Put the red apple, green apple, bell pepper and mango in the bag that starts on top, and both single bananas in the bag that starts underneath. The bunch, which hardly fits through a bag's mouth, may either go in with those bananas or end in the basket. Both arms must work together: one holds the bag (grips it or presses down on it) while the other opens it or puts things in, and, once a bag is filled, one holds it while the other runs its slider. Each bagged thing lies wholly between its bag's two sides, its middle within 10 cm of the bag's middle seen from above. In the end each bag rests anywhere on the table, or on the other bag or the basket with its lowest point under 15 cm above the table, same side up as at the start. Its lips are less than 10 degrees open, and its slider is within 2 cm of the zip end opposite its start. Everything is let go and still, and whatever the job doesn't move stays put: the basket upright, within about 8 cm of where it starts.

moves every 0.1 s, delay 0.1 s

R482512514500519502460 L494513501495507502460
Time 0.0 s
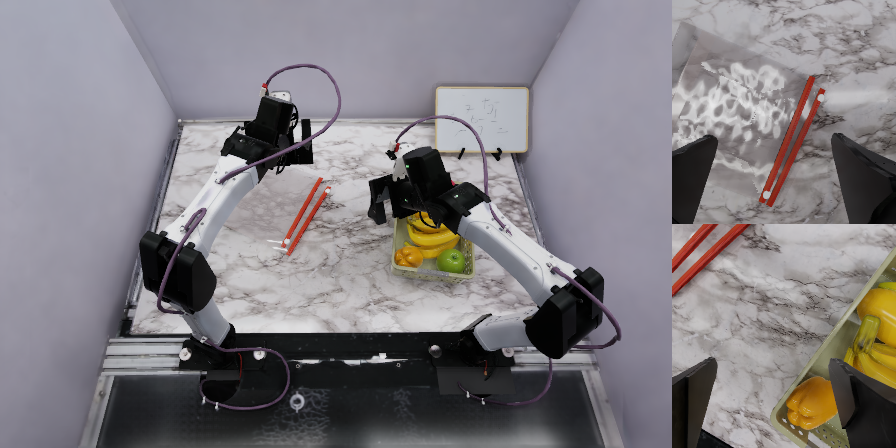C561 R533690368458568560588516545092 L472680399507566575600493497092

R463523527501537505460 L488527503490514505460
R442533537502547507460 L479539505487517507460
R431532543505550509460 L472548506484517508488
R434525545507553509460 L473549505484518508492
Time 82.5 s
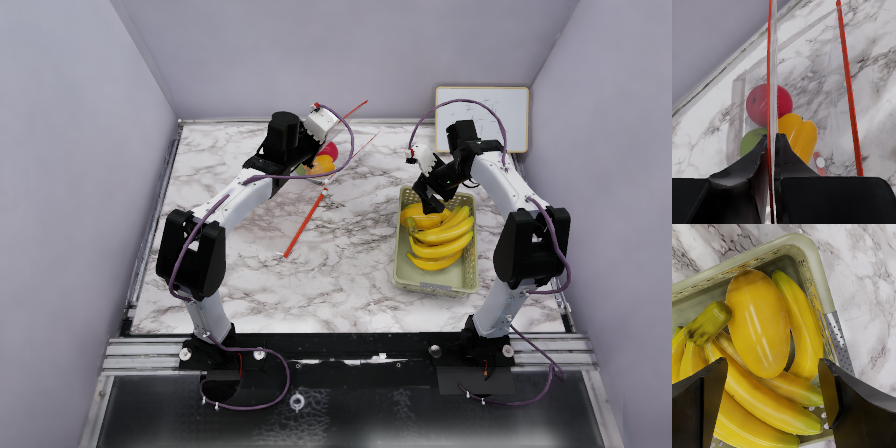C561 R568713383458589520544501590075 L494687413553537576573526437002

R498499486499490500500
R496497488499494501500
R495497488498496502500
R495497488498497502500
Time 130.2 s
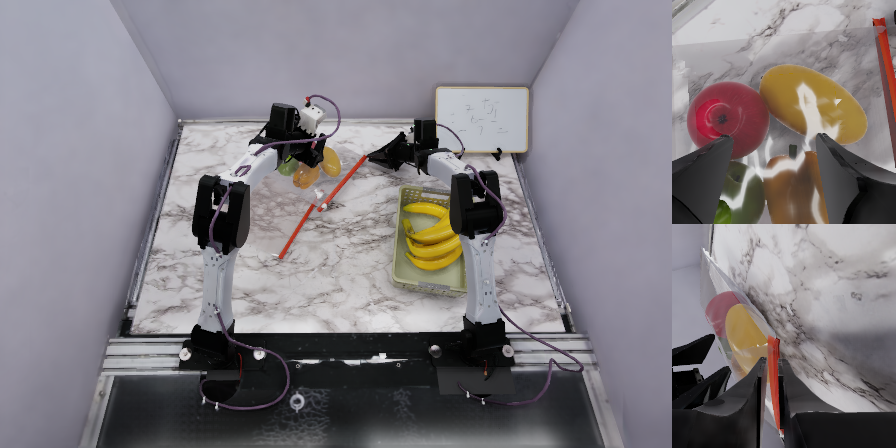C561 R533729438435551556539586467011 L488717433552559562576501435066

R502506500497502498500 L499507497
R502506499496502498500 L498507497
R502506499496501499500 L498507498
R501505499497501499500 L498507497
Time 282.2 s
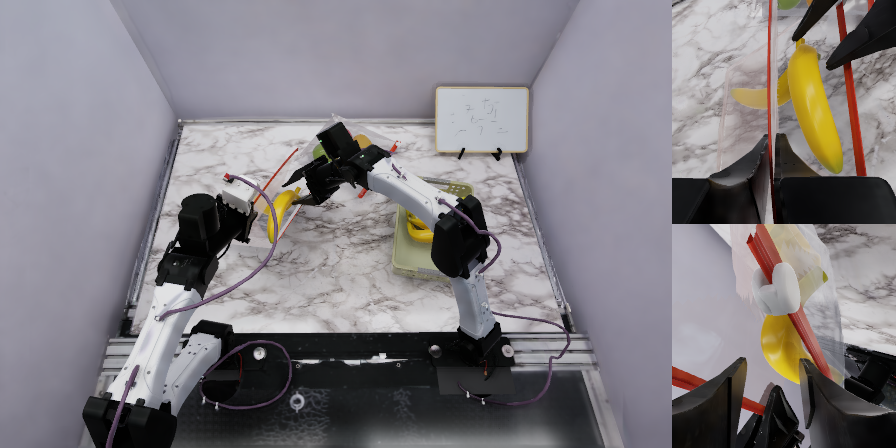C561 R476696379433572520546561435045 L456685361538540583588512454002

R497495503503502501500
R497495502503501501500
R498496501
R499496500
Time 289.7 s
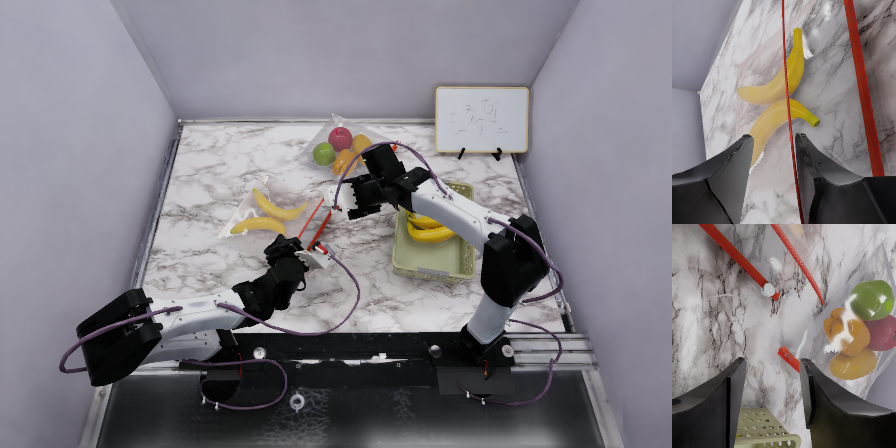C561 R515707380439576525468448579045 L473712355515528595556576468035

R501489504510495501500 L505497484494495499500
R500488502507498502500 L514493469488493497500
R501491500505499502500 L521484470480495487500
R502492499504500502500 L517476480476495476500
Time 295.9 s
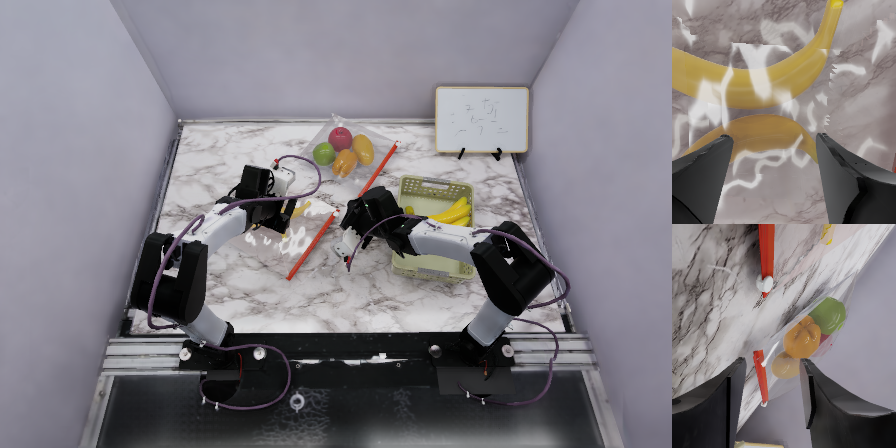C561 R514720380443568547440427532045 L463726380528580554588501452066

L497511499
L497511499
L496511498497499501500
L496511497497499501500
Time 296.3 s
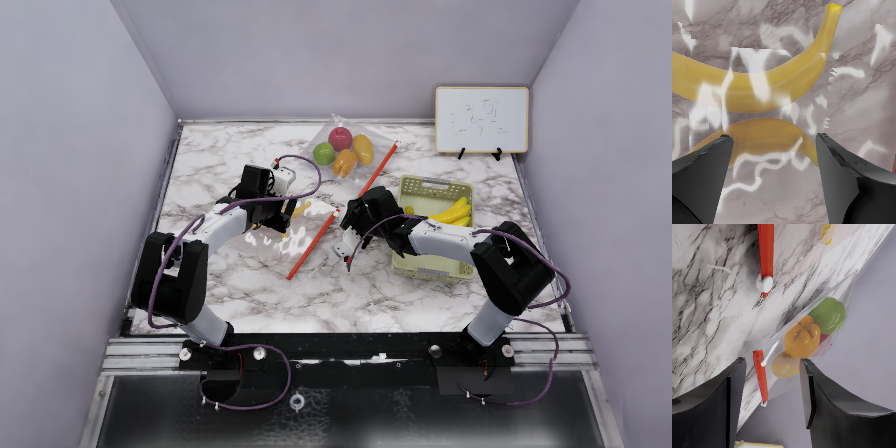C561 R514720380443568547440427532045 L464726381529579554588501452066

L495511496496499501500
L495511495496499501500
L495511495496499502500
L494511495496499502500
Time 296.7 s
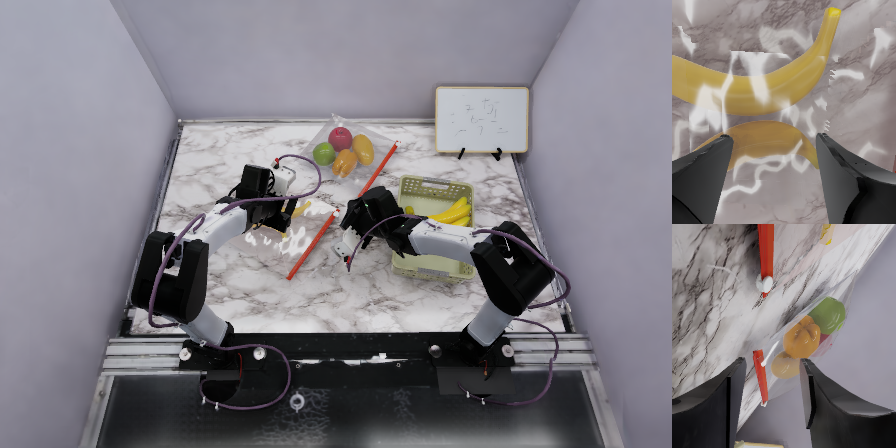C561 R514720380443568547440427532045 L464726381529579555588501452066

R488498502503498512480 L494511495496499502500
R477496505506496524480 L495511495496499502500
R476509502505496526485 L495511495496499502500
R477520502503496525500 L494511495496499502500
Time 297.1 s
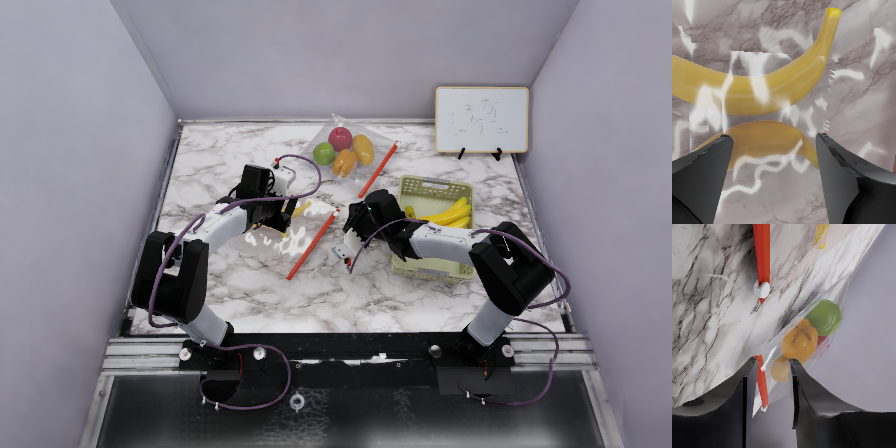C561 R511722379433558547449419529026 L464726381529579555588501452066

R479528502501496517500 L495511495496499501500
R481528502500497512500 L495511495496499501500
R479516507501497509500 L495511495496499502500
R477509510502498507500 L494511495496499502500
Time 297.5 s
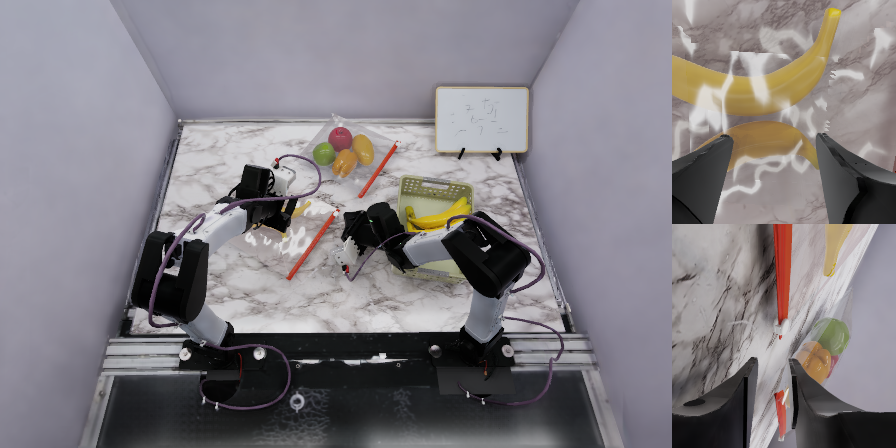C561 R508732379428554544455416529026 L464726381529579555588501452066

R480504508502498506500 L494511494496499502500
R483498508502499505500 L494511494496499502500
R486494506502499505500 L494511494496499502500
R488495504501499504500 L494511494496499502500
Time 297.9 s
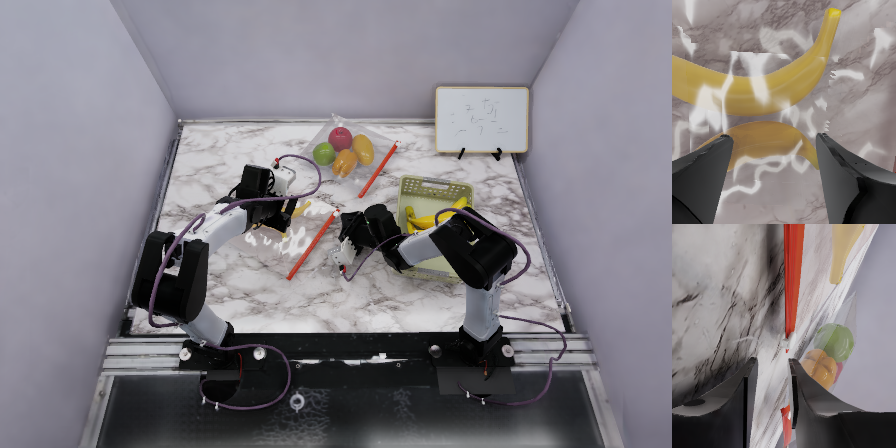C561 R507734380427552545456415528026 L464726381529579555588501452066

R488496504501499504500 L494510494496499502500
R488496503501499504500 L495510494496499502500
R490497502500499503500 L495510494496499502500
R493500500 L495510494496499502500
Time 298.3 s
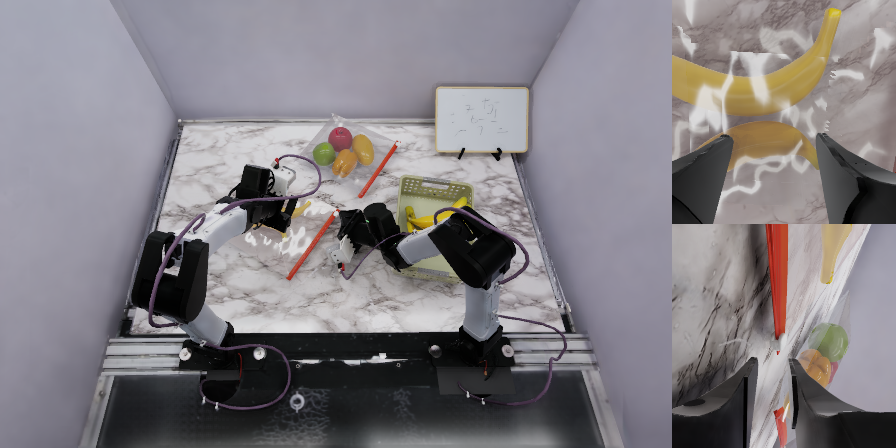C561 R506732382426550546459413527026 L464726381529579555588501452066

R495501498 L495510494496499501500
R498502498 L495510494496499501500
R499502499 L495510494496499501500
L495510494496499502500
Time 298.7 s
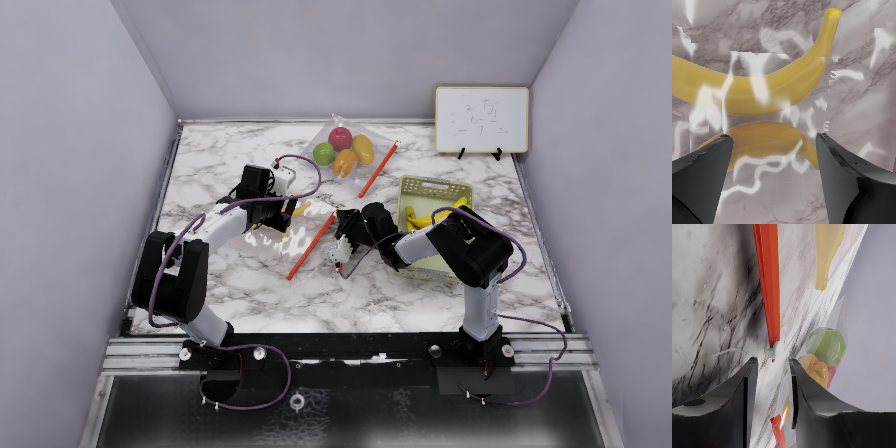C561 R504732381425549544459413528026 L464726381529579555588501452066

L494510494496499502500
L495510494496499502500
L495510494496499501500
R499502501 L495510494496499501500
R497504503 L495510494496499501500
R496504504 L495510494496499502500
R494505504 L495510494496499502500
R494504503 L495510494496499502500
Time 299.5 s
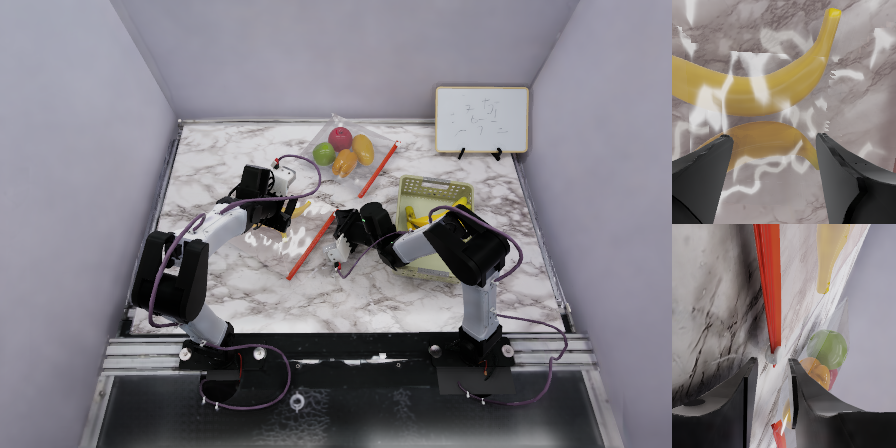C561 R503734383425550544459413528026 L464727381529578555588501452066

R494504503 L495510494496499501500
R497503502 L495510494496499501500
R499501502 L495510494496499502500
R501500502501501500483 L495510494496499502500
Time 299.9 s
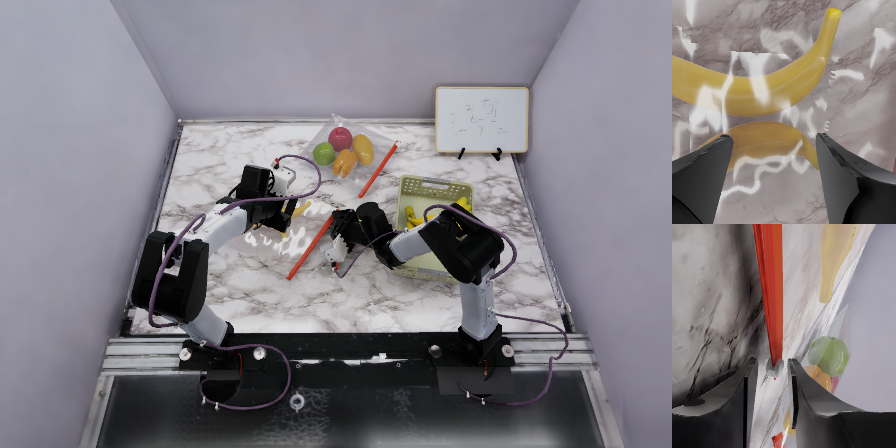C561 R501735383425550543458413528026 L464727381529578555588501452066

R501499502501501500483 L495510494496499502500
R501499502501501500488 L495510494496499502500
L495510494496499502500
L495510494496499502500
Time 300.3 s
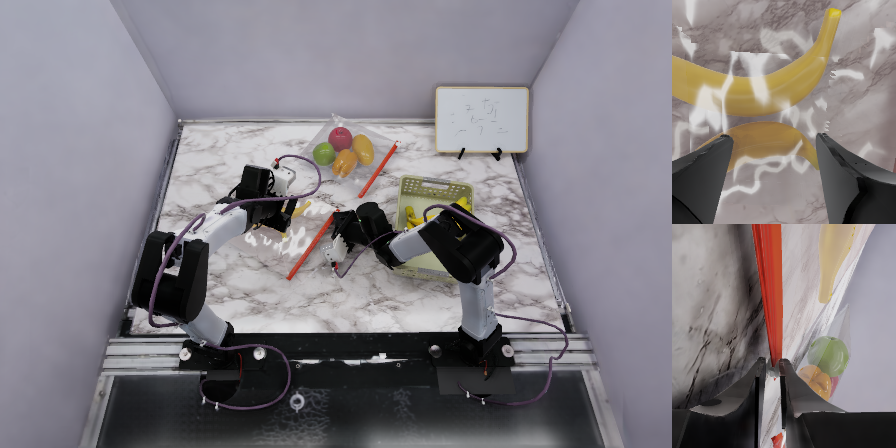C561 R501735383425550543459413528013 L464727381529578555588501452066

L495510494496499502500
R501500501501501500505 L495510494495499502500
L495510494496499502500
L495510494496499502500
L495510494496499502500
L495510494495499502500
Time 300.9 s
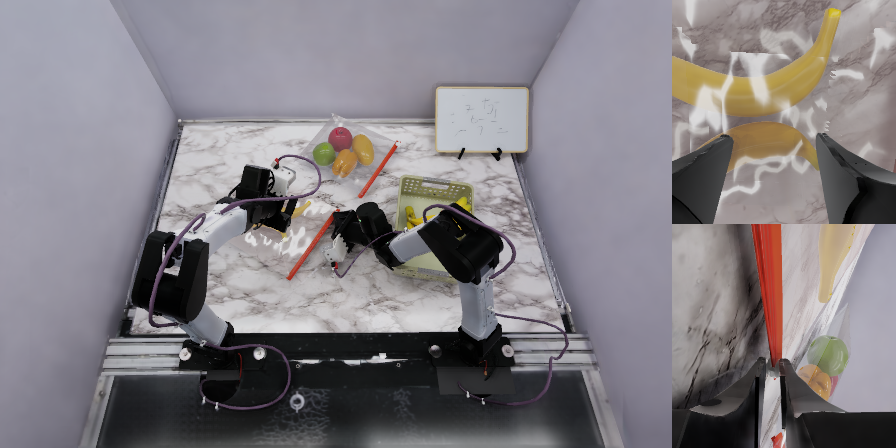C561 R501735383425549544459413527013 L464727382529578555588501452066

L495509494496499502500
L495509494496499502500
L495509494496499502500
L495509494496499502500
L495509494496499502500
L495509494496499502500
L495509494496499502500
L495509494496499502500
R498499495 L495509494496499502500
R495498490501501500500 L495509494496499502500
R489498480501502500500 L495509494496499502500
R485498471501503500500 L495509494496499502500
R481499464 L495509494496499502500
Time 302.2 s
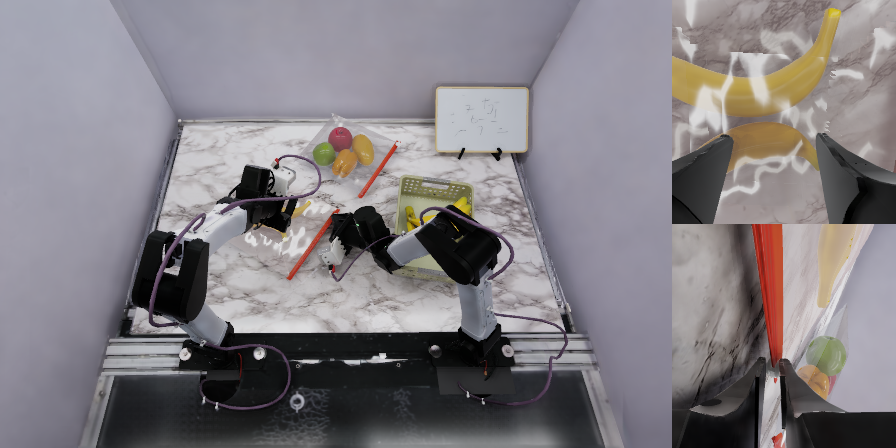C561 R499735379426549547459413526013 L464727382529578555588501452066

R478499459498502500500 L495509494496499502500
R477499457 L495509494496499502500
R477499456497501500500 L495509494496499502500
R476499456 L495509494496499502500
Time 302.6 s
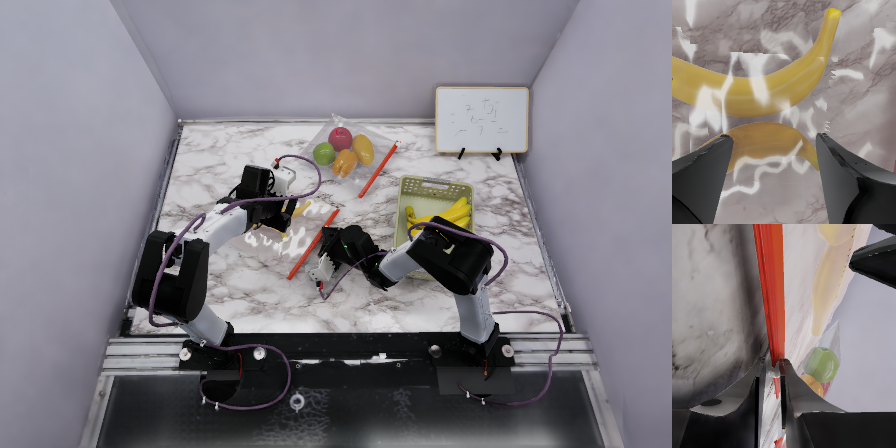C561 R490735366427548549459412526013 L464727382529578555588501452066

R476499456 L495509494496499502500
R484499469 L495509494496499502500
R485499471497499500500 L495509494496499502500
R486500473 L495509494496499502500
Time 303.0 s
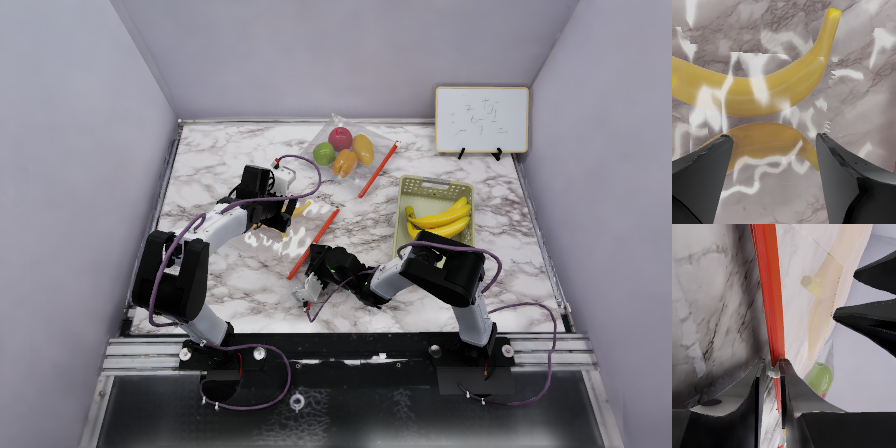C561 R484735356426548547460412526013 L464727382529578555588501452066

R483500468 L495509494496499502500
R481500465 L495509494496499502500
R483501468499502497500 L495509493495499502500
R485501474499503497500 L494509493495499502500
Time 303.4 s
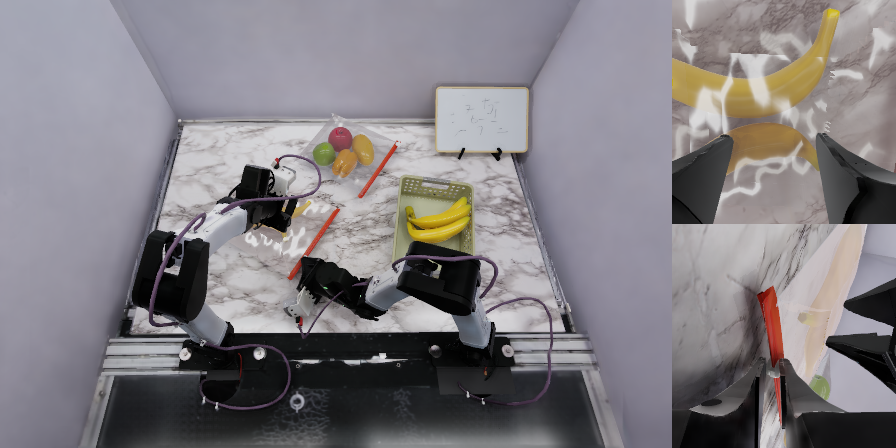C561 R478735345424548545460412526013 L464727382530578555588501452066

R489502482499503497500 L494509493495499502500
R491501486500503497500 L494509493495499502500
R493501490500502497500 L494509493495499502500
R493501491 L494509493495499502500
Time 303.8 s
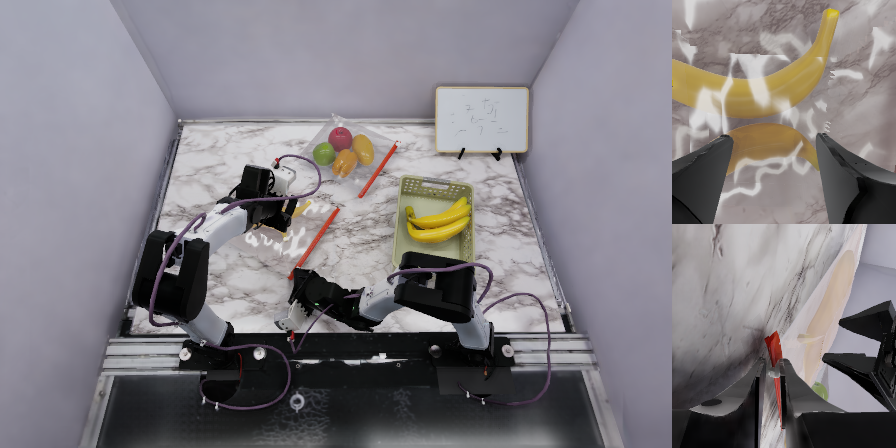C561 R474735338425548545460412526013 L464727382530578555587501452066

R494501493500501498500 L494509493495499502500
R494501493 L494509493495499502500
R493500492 L494509493495499502500
R492500490500499498500 L494509493495499502500
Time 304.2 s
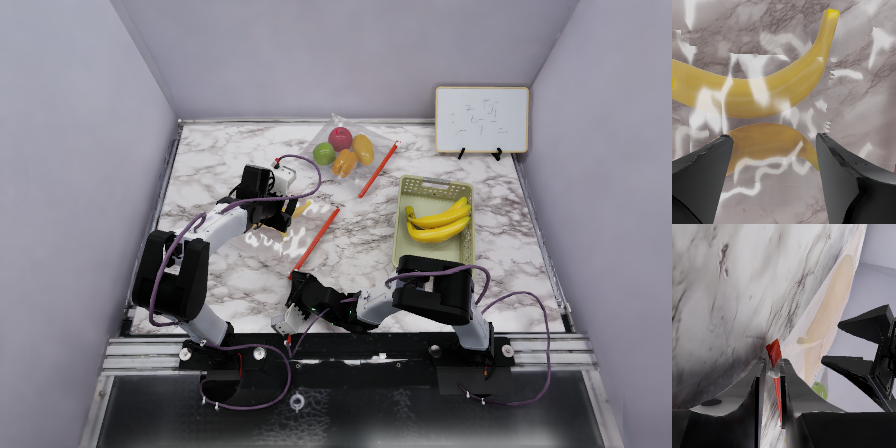C561 R473735337426548547460412526013 L464727382530578555587501452066

R490500488499498498500 L494509493495499502500
R491499488499497498500 L494509493495499502500
R491500488499497498500 L494509493495499502500
R492500489499496499500 L494509493495499502500
